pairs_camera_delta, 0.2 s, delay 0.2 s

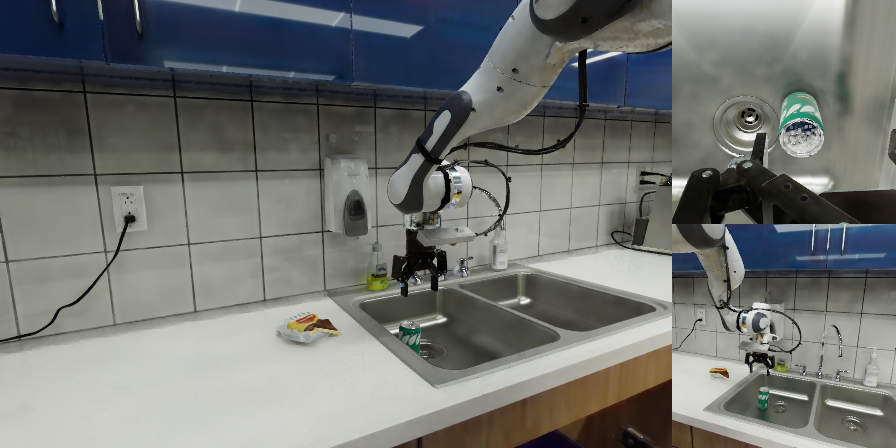R 211 175 846, 2 99 15, -92 8 -38, 88. Camera 373, -3 -99 -13

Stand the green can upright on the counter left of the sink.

position x=+6 y=+40 z=+49 rotation rx=-1.4 ry=-0.3 rz=-1.1
